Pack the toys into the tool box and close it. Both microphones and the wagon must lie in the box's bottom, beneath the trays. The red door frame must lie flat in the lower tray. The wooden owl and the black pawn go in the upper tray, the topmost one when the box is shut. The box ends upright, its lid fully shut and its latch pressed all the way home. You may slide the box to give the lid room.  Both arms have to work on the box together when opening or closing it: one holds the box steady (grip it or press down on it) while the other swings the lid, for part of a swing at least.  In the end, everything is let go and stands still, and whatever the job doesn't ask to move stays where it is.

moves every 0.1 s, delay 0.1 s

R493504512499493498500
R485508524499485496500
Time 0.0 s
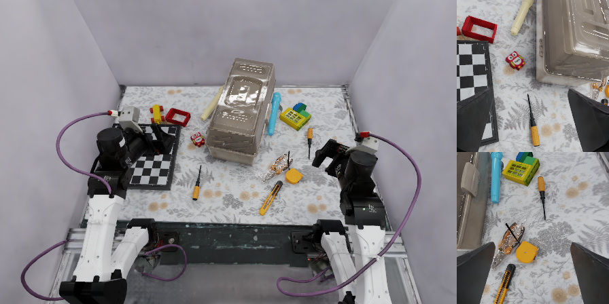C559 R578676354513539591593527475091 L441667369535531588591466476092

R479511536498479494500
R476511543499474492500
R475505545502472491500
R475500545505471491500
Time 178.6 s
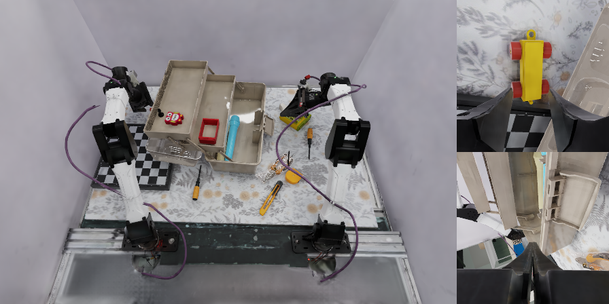C559 R546694412410542516541591493000 L405716444513581557592469525046

hold
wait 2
L502511504500500501509
L505520507500501501509
L504522507500501501507
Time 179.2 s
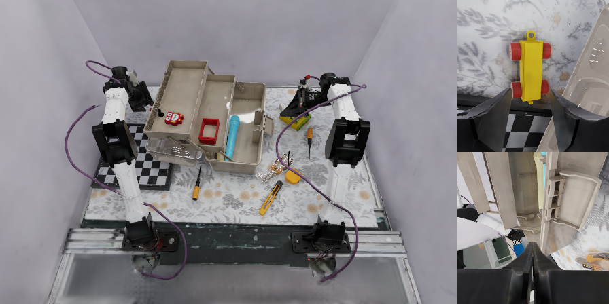C559 R546694412410542516541591493000 L404716444513581557592469524054

L506529509
L506533507
L506534506
L506533505
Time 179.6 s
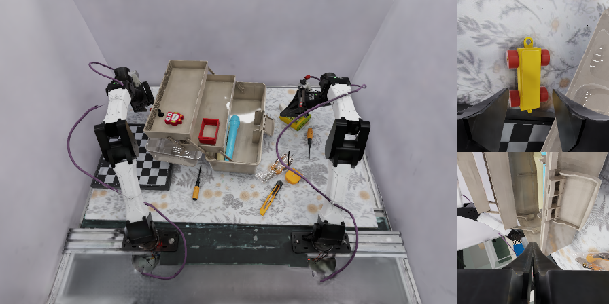C559 R546694412410542516541591493000 L406720447513580558592468523055

L505530503
L504527502
L504526501
L504525501
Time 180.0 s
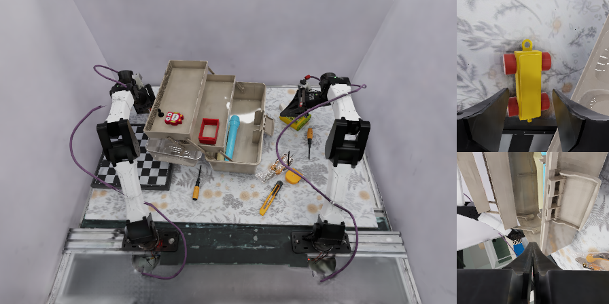C559 R546694412410542516541591493000 L407724448514580558592468522055

L504526501
L503526499497498500500
L502524499497498500500
L501521498497498500500
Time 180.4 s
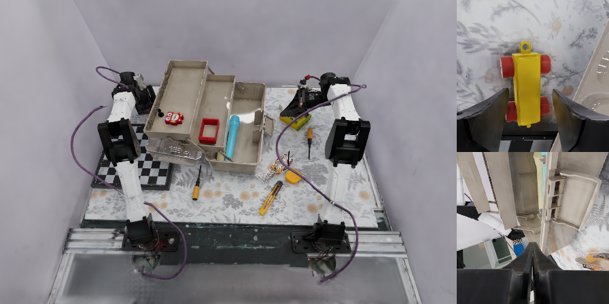C559 R546694412410542516541591493000 L408726448514580558592468522055

L501519498
L501517498
L501517498
L501516497
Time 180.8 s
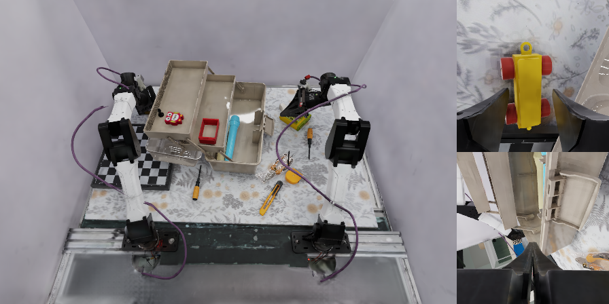C559 R546694412410542516541591493000 L408727448514580558592468523055

L501512498
L500505499
hold
L499497501
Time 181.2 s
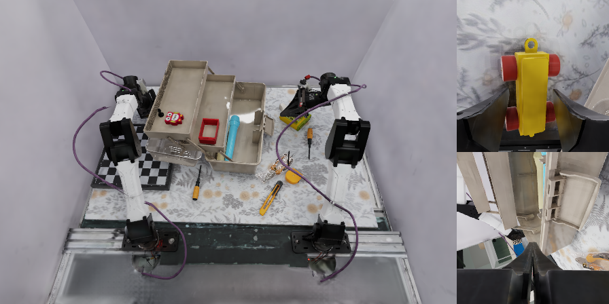C559 R546694412410542516541591493000 L408731447513582556592469524055

L499497501
L499497500
L500498500
L499498500
L500497500
L500498500
L500498500
L500498500
L500498500
L500498500
L500498500
L500498500
hold
L500498500
hold
L500498500500500500460
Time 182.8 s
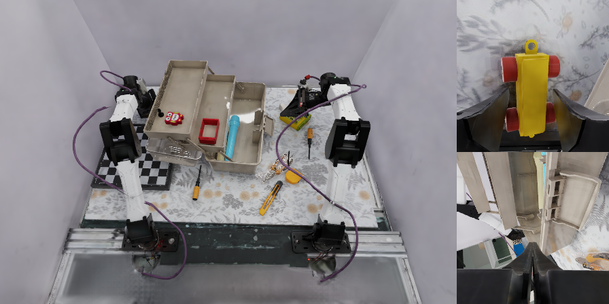C559 R546694412410542516541591493000 L408731448513582556592469524055

L500498500500500500460
L500498500500500500460
L500498500500500500466
L499498500500500500466
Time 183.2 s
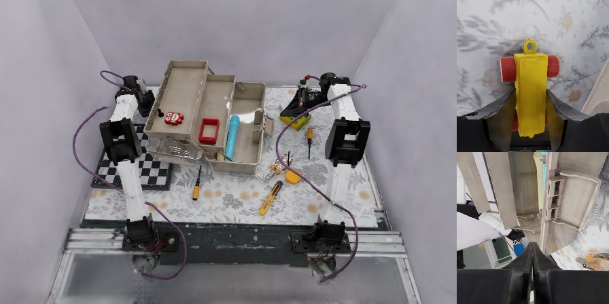C559 R546694412410542516541591493000 L408731448513582556592469524036

L499498500500500500466
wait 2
L497490503
L495481506
L491470506503500501490
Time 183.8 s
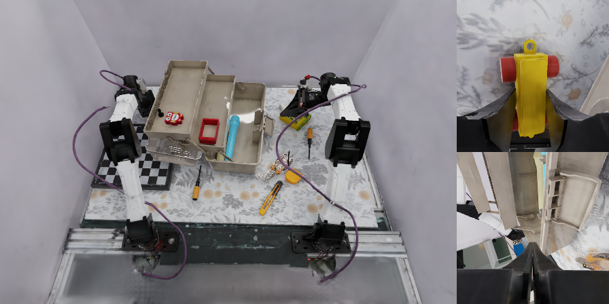C559 R546694412410542516541591493000 L408728448513581557592469524036

L490469503504501501490
L489469494503501501490
L486458491506501501490
L487456495508501502490
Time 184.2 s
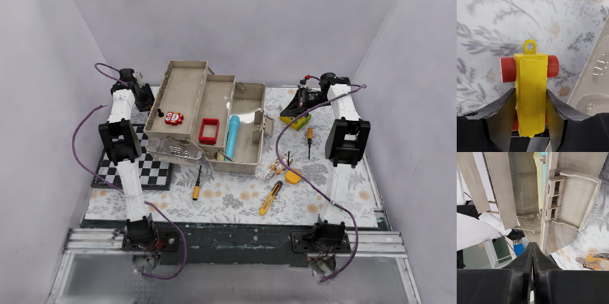C559 R546694412410542516541591493000 L406723448512581557592469524036

L491457499509502502490
L497468500507502501490
L501484500504503500490
L501492500502502500490
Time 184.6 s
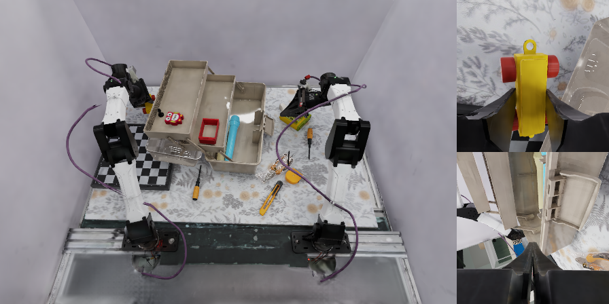C559 R546694412410542516541591493000 L404714448510578562592469523036

L501492500502502500490
L500492500502502500490
L500492500
L500493500
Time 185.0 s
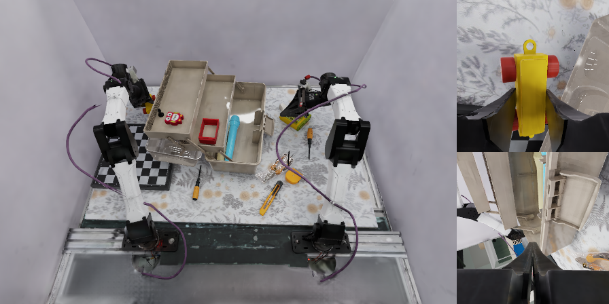C559 R546694412410542516541591493000 L404714448512578562593469521036

L499493500
L498494500
L498496500
hold
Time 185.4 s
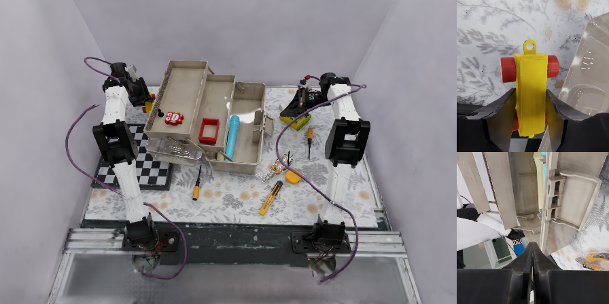C559 R546694412410542516541591493000 L404711448512577563593469520036

L499502500
L500503500
L501503500
L500503500
L500503500
L500503500
L500503500
L500502500
L500502500
L500502500
L500502500
L500502500
L500479495505501502490
L500456490509502503490
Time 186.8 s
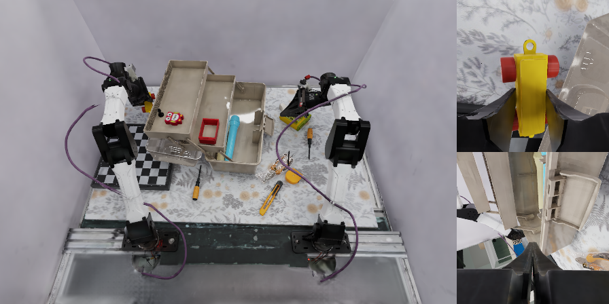C559 R546694412410542516541591493000 L404711448512577563593469520036

L499432485514503505490
L498408488520503507490
L497425494517503506490
L498432493516503506490
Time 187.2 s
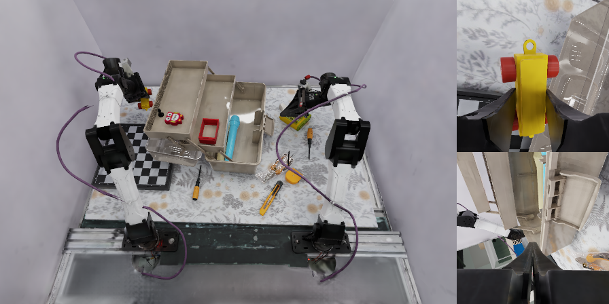C559 R546694412410542516541591493000 L404690442510569572595471515036

L499442492513504506490
L502443488512504506490
L505433484514504506490
L515431480514504505490
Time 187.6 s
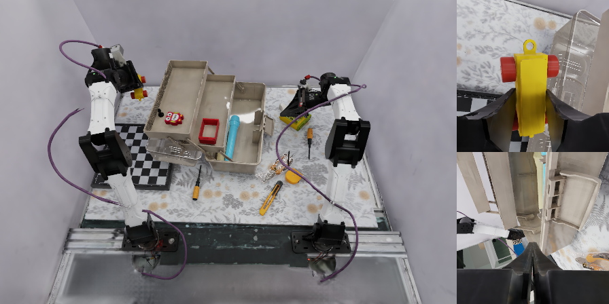C559 R546694412410542516541591493000 L404675439509561579596474509036

L523435478512505505490
L533452479508505503490
L541470480504505502490
L538486485501504501490
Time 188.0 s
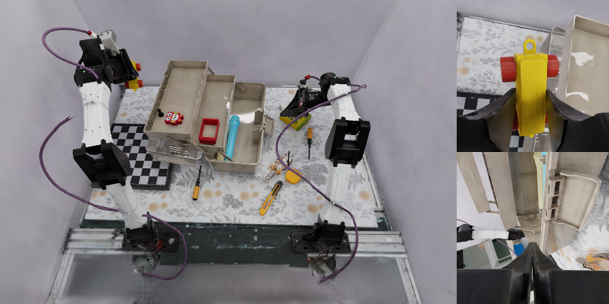C559 R546694412410542516541591493000 L410656432510550586597477502036

L538498485498502500490
L536502485497500499490
L539504484497500499490
L530502488
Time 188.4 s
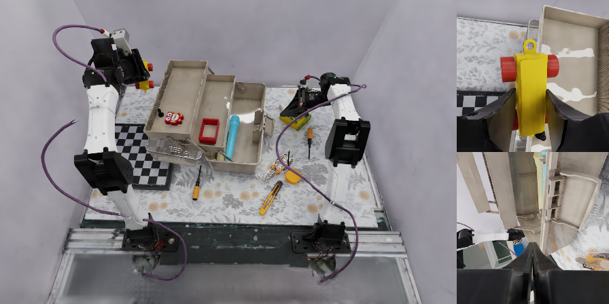C559 R546694412410542516541591493000 L423655427515552584597477497036

L530499488498499499490
L530500489498498498490
L537503486497498498490
L532505488497498498490
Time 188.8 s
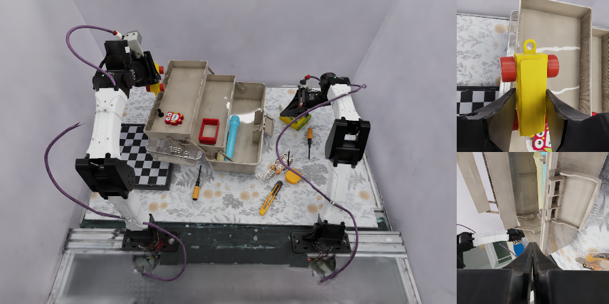C559 R546694412410542516541591493000 L435655422518553583597476494036

L534503487497498498490
L532502488497497498490
L536504486497497498490
L530505488497497499490
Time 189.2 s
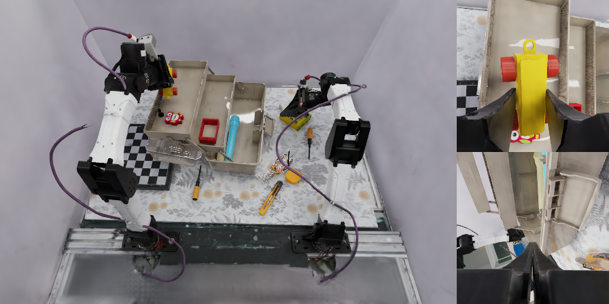C559 R546694412410542516541591493000 L447655417521554582596475492036

L532505487497498498490
L531504487497497498490
L536505485496497498490
L530504488497497499490
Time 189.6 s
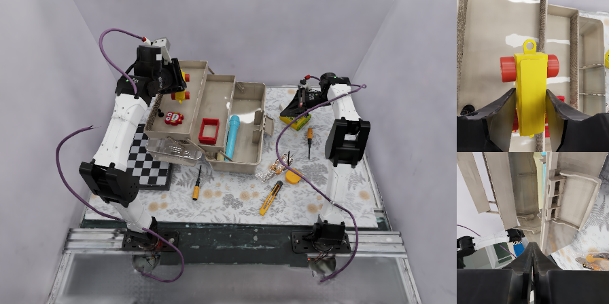C559 R546694412410542516541591493000 L456655413523555580596473491036

L532504487497498499490
L531503488497497499490
L536503487497497499490
L529501490498497499490
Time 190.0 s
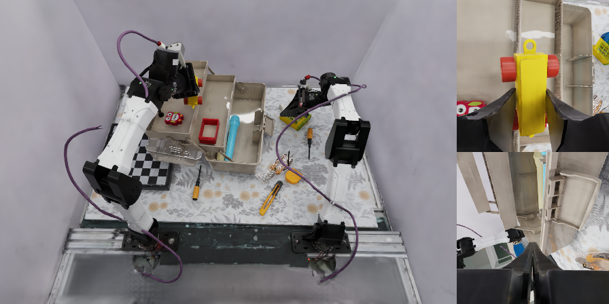C559 R546694412410542516541591493000 L468657408526558577596472489036

L532500491498497498490
L532499493498496498490
L538499492498496498490
L533503495498497499490
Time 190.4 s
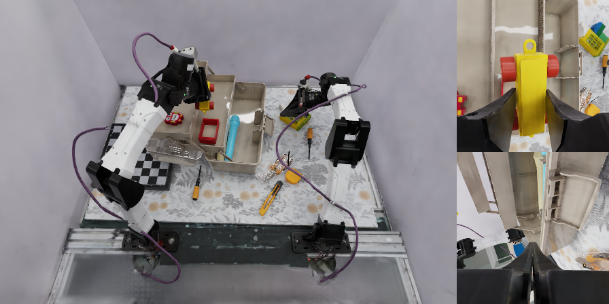C559 R546694412410542516541591493000 L478655402528558576595470488036

L535511495496497500490
L533515495495497501490
L536515495495497502490
L539521493494498503490
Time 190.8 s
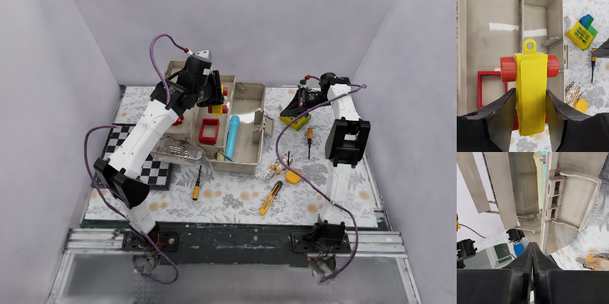C559 R546694412410542516541591493000 L489656398531561573594469486036

L539527492493498504490
L531529495493497505490
L524536497493496507490
L520540498492497508490
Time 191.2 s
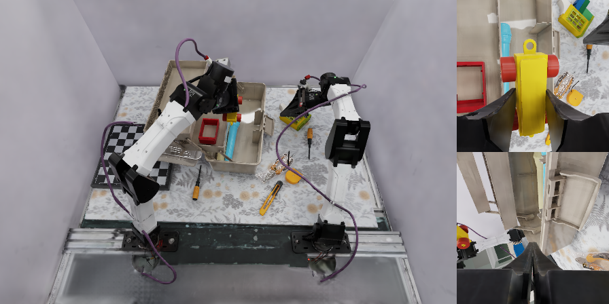C559 R546694412410542516541591493000 L500663393531566568595471485036

L517541498492497508490
L514547499491498510490
L511552500491498511490
L509555500491498512490
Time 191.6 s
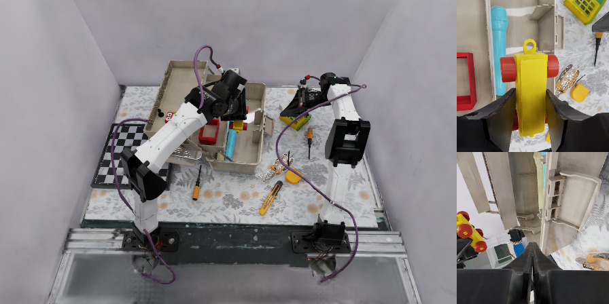C559 R546694412410542516541591493000 L505673392527573562596476486036

L506549500492498511490
L504548500492498511490
L503545499493498510490
L502542499493498510490
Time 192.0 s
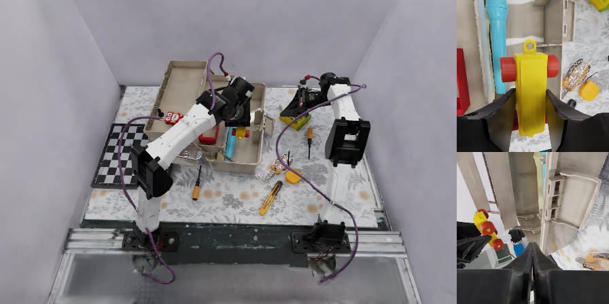C559 R546694412410542516541591493000 L507683391523579557597482486036

L502540498494498510490
L503536499494498509490
L501532499495498508490
L500530499496498508490
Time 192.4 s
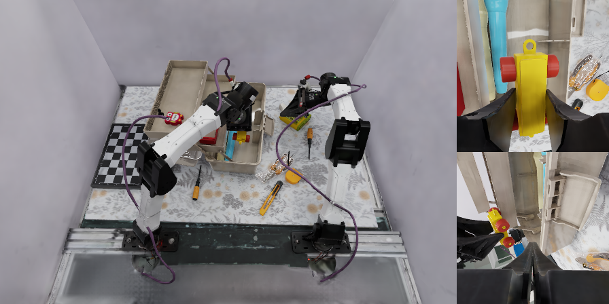C559 R546694412410542516541591493000 L507689391520582554598485486036

L500527500496498507490
L500528499496498508490
L501530499496498508490
L500528499496498508490
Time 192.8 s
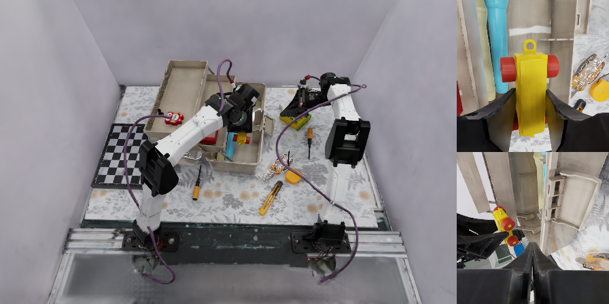C559 R546694412410542516541591493000 L508692391519583552598487486036

L500523499497498507490
L499519499498498506490
L499517500498498506490
L499517500498498505490
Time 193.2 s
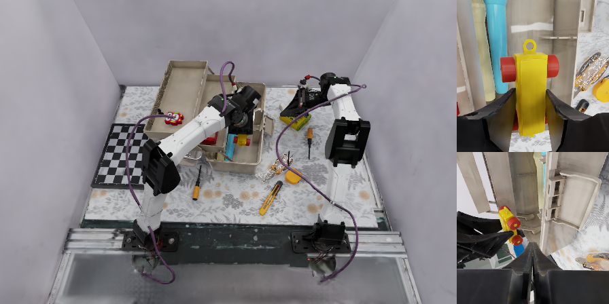C559 R546694412410542516541591493000 L508693390518584551598488486036

L499517500498498505490
L499515500499498505490
L499509500499498504490
L498503500
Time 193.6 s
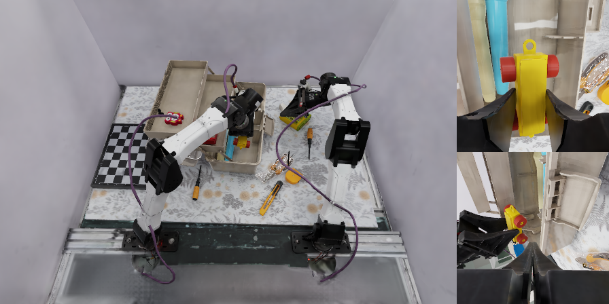C559 R546694412410542516541591493000 L508698390513585550599492487036

L499498501
L500495502
L501494502
L501495502
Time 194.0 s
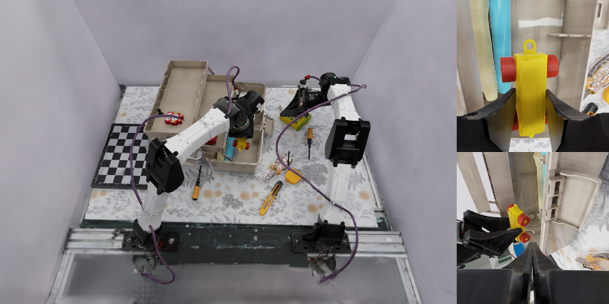C559 R546694412410542516541591493000 L507699390511586550599494488036

L501496502
L501496502
L501497501
hold
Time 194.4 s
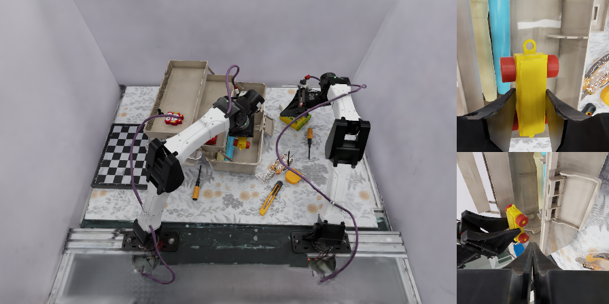C559 R546694412410542516541591493000 L508697390512585551599493488036

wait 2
L504514498
L509528496500501501490
L510542496500501499490
L510550495500501496490
